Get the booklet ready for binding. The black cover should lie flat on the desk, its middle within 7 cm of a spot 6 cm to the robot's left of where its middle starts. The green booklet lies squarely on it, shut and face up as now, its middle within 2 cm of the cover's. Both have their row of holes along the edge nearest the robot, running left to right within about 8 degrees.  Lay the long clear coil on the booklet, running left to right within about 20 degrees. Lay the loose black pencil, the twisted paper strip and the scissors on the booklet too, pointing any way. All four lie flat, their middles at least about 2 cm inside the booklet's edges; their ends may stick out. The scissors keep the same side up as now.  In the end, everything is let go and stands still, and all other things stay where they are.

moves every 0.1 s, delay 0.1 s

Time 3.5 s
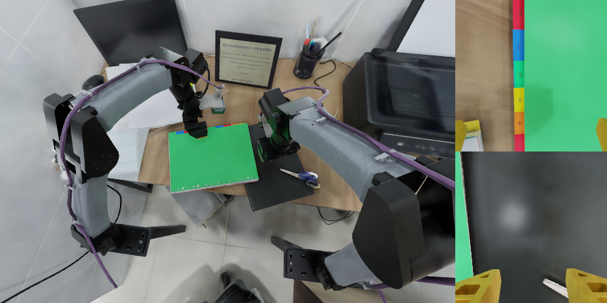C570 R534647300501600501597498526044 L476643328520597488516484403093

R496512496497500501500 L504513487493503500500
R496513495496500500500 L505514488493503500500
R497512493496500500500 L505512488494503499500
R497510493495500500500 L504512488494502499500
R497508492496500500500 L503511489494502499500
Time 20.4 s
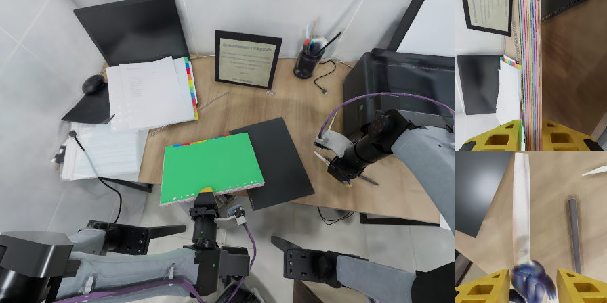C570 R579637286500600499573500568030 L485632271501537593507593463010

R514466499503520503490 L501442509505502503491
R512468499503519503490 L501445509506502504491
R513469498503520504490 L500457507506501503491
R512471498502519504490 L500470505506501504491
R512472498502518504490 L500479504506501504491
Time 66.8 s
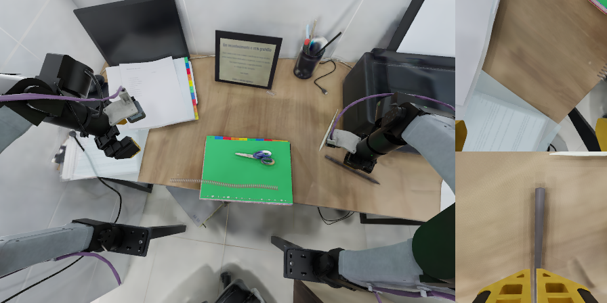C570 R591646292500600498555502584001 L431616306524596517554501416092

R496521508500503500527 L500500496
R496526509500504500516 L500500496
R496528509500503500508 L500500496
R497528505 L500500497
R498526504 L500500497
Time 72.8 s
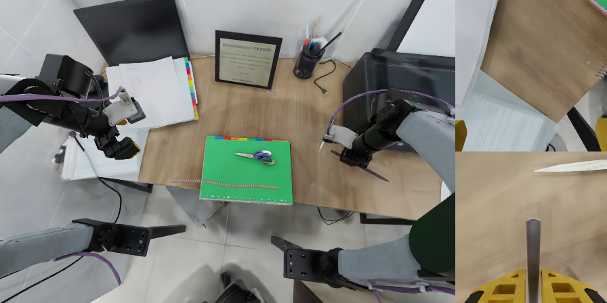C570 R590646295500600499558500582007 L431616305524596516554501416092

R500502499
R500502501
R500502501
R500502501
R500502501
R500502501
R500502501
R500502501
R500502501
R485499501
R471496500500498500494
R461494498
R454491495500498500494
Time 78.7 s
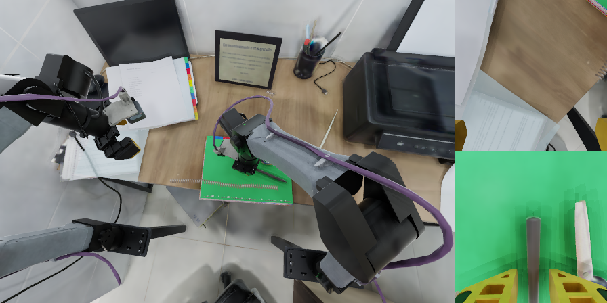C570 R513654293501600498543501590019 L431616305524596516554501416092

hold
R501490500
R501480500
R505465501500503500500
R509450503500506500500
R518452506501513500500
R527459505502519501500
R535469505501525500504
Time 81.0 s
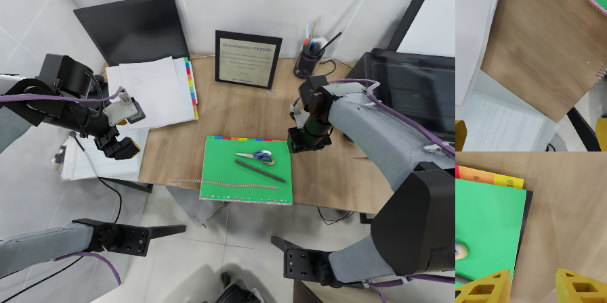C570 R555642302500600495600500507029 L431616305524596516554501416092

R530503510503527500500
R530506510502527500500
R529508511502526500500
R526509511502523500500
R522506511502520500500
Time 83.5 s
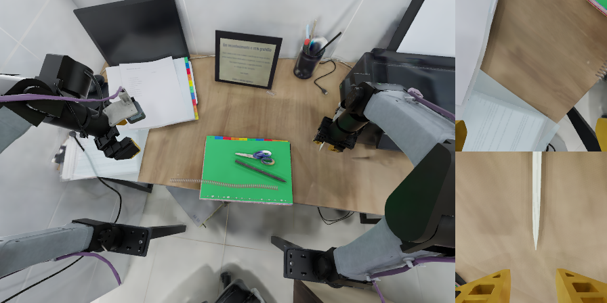C570 R576647308499600498586500449029 L431616305524596516554501416092

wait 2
R505505506504497497500
R510511513509493495500
R513516517512491493500
R516520516513489492500
R514519512510491493500
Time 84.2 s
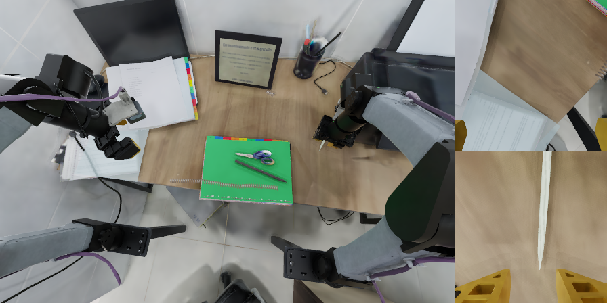C570 R578650312501600506588502452029 L431616305524596516554500416092

R511518510507493494500
R508518507504496495500
R505523502501497496500
R504520496499498497500
R503515494499498497500
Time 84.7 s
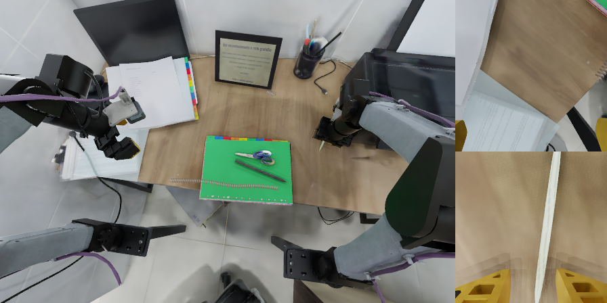C570 R580656316504599515590503457029 L431616305524596516554500416092

R503508494499499497500
R503507494499499497500
R503507494499499497491
R503507494499499497491
R503507494499499497495
R502507494
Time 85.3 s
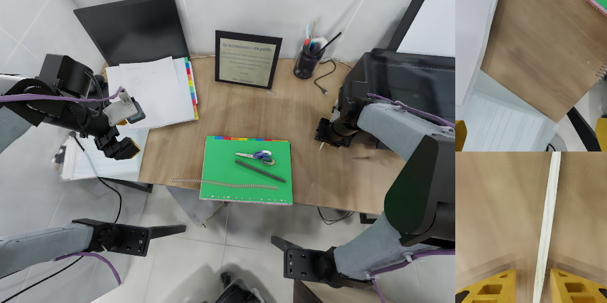C570 R581657316504599515590502457021 L431616305524596516554500416092

R502507494
R501507494
R501507494499498498491
R502507494499498498491
R500507494499498499495
R499507495
R498507495
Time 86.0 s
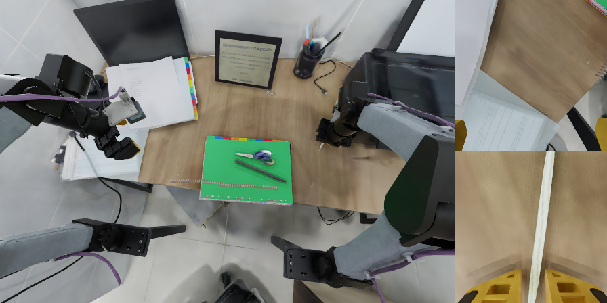C570 R582657316506599514591500458012 L431616305524596516554500416092

R498507495
R498507495499499500488
R498507495499499500488
R497507494
R497507494
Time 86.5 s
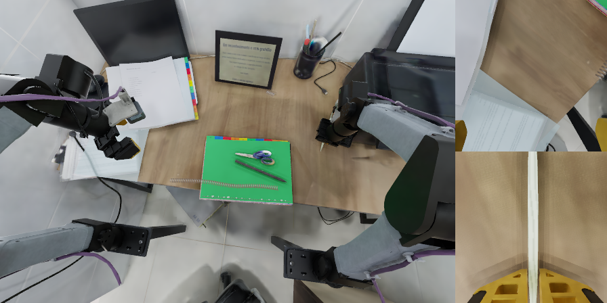C570 R582657316507599515591500458004 L431616305524596516554500416092

R497507494
R497499494
R497491494
R497484494
R497477494
R497469495
R497462496
R498463499
R498468500
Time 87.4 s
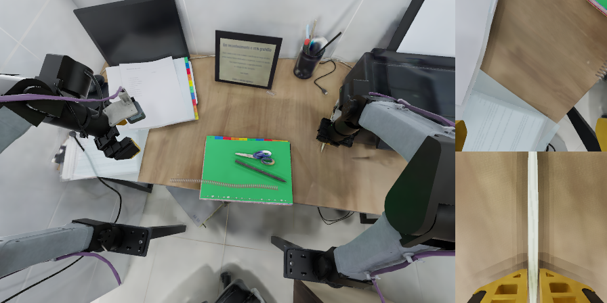C570 R582655315507599512591499458004 L431616305524596516554500416092

R498474498
R497479497
R498479498
R498479499
R498480501
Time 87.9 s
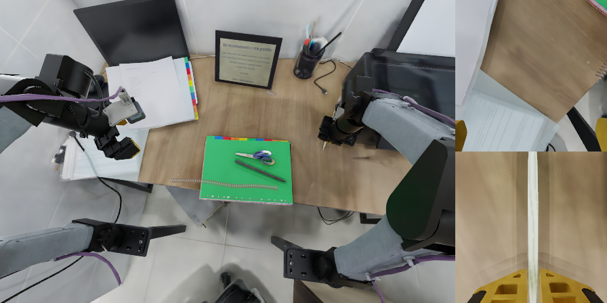C570 R582652315506599512591499458004 L431616305524596516554500416092

R498486501
R499495500
R499502498
R500503499
R500503500
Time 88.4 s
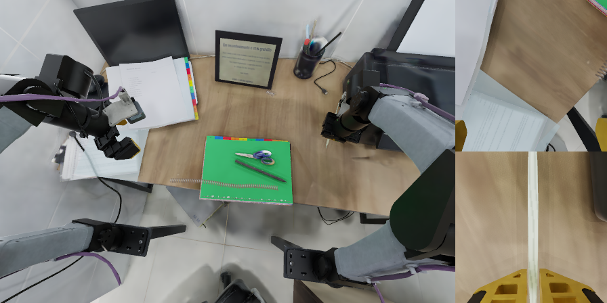C570 R582646315507599514591500458004 L431616305524596516554500416092

R500503500
R500503501
R500503501
R500503501
R500503501
R500503500
R500502500
R486500498500501500496
R471498495
R459495491500503500496
R465495490500503501496
R468492487500506500496
R470490485500507499496
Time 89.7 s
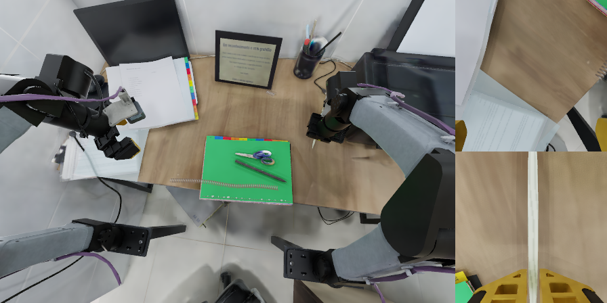C570 R570646315505599514592501461004 L431616305524596516554500416092

R464491482499508499496
R471493482499506498496
R471494482499507498496
R473494481499508498496
R468493480499508497496
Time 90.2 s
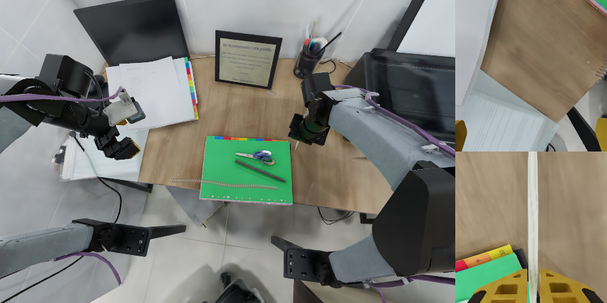C570 R555644313504599515591503458004 L431616305524596516554500416092

R476494482499507497496
R475494482499507497496
R475494483499508497496
R469493483499508497496
R476492487500507497496
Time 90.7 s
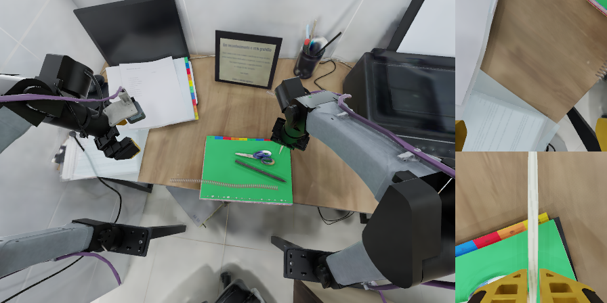C570 R542644309504599514589502455004 L431616305524596516554500416092

R474492490500507497496
R474493491501508497496
R468495490500508496496
R476500490499506496496
R475504490498506495496
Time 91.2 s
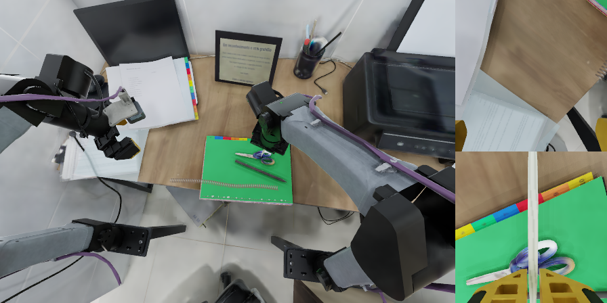C570 R526640306503599516588504453004 L431616305524596516554500416092

R476508489498507495496
R469508489498508495496
R477507490498506495496
R476507490498506495496
R477509490498507495496
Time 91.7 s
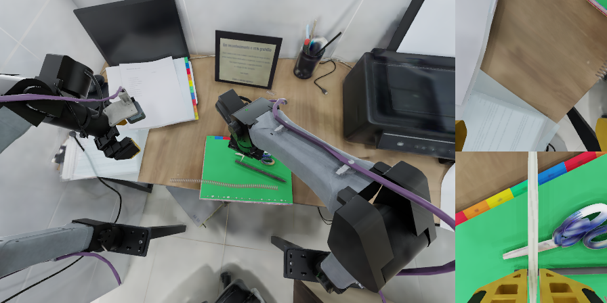C570 R512641303503599515587504452004 L431616305524596516554500416092

R470511489499508494496
R478510489499506494496
R477510488499506494496
R479510490499507494496
R476510492499507494496
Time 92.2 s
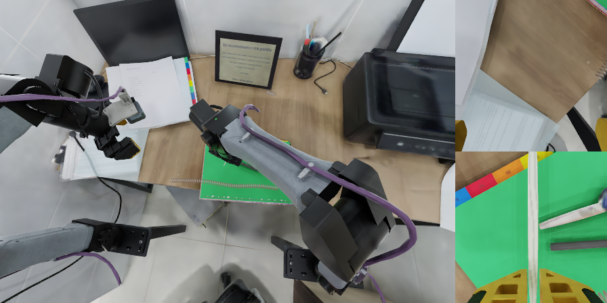C570 R498643300504599514586504449004 L431616305524596516554500416092

R481511491499506494496
R487516490498505494496
R496518492498505493496
R500519495499505493496
R501519495499504494496
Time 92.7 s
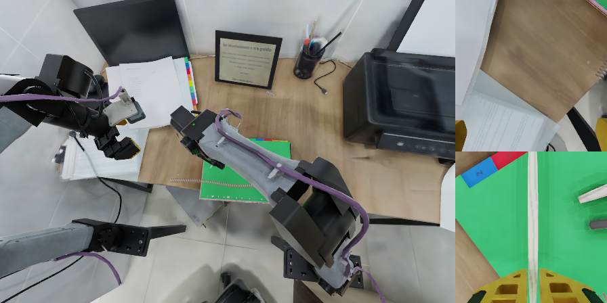C570 R488646298504599514584504446004 L431616305524596516554500416092

R502514496500503494496
R503514498500503495496
R504515499501503495496
R504515500501502495496
R504516500501502496496
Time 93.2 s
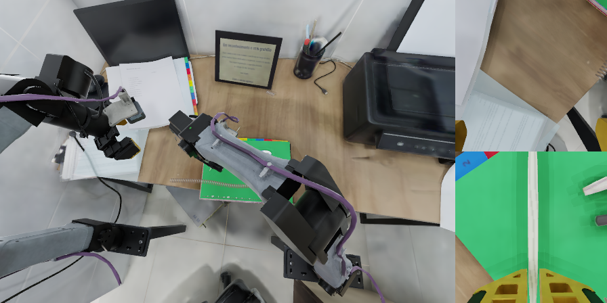C570 R488649297506599512583502444004 L431616305524596516554500416092

R504518500501502496496
R504518500501502496496
R505518499501502495496
R506517498500501495496
R507516497500501495496
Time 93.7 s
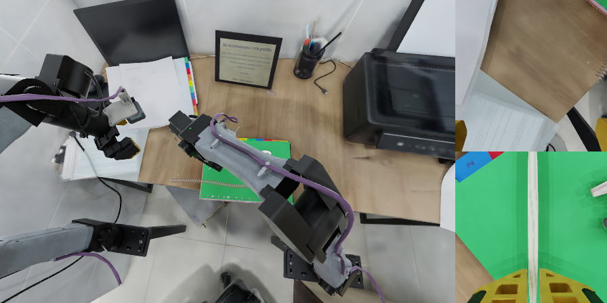C570 R487649298505599513583503444004 L431616305524596516554500416092

R507515497500501495496
R507515497500501495496
R506513498500501495496
R504508499501501497496
R502503500
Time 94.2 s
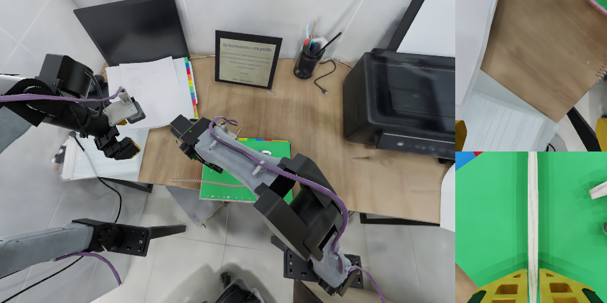C570 R488653297509599512583500444004 L431616305524596516554500416092

hold
R500497501
R500497501
R500497501
R500498501
R500498501
R500498500
R500498500
R500498500
R500498500
R500498500500500500514
R500498500500500500513
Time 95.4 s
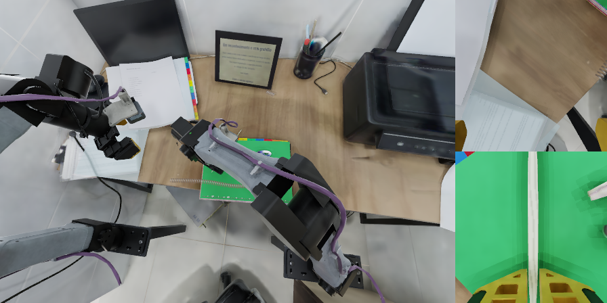C570 R489654297510599513582499443005 L431616305524596516554500416092

R500498500500500500510
R499498500
R499498500
R499498500
R499488500
R499478500
R509461499
R519445498499499501500
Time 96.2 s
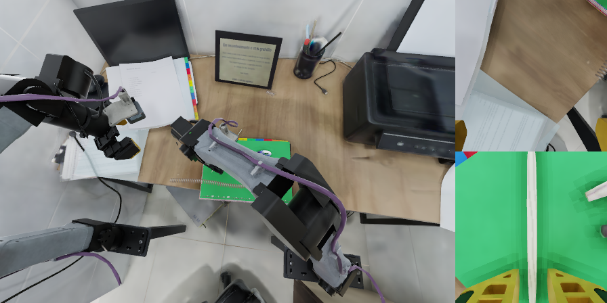C570 R489653297510599513582499443016 L431616305524596516554500416092

R534448496499498500513
R543456496499497500513
R551472494497496499507
R541489491495496497500
R537493490494495498510
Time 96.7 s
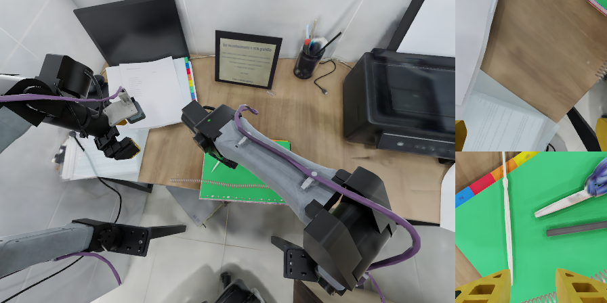C570 R500638297508598516582503443029 L431616305524596516554500416092

R537492491495494499510
R543487490496494500505
R531486494498495502500
R530485496498495502509
R531488494497494502509
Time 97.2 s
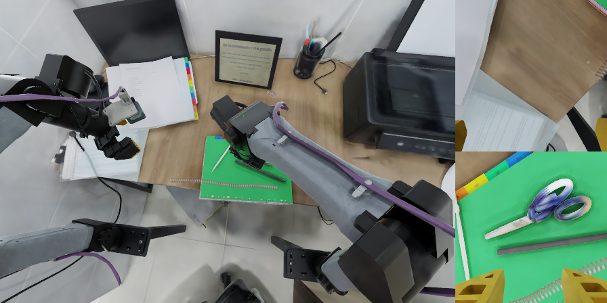C570 R516635296511598514583499444040 L431616305524596516554500416092

R539489492496494502505
R530490493497495502500
R530488494497495503510
R531489492497493502510
R538489489496493502505
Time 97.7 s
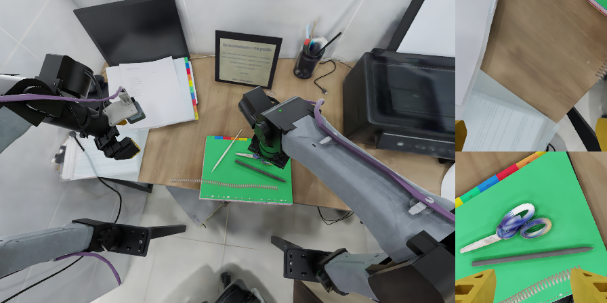C570 R529631295510599514584499446054 L431616305524596516554500416092

R530491491496494502500
R529490491496494502509
R531491489495493502509
R538490486494493503505
R530491487495494503500
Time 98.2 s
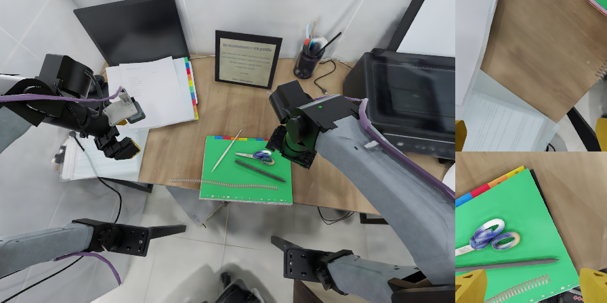C570 R543628295509599514586499448065 L431616305524596516554500416092

R528490487495493503510
R529491487495492503510
R535491486495492503505
R528492488495494502500
R526491487495492503509
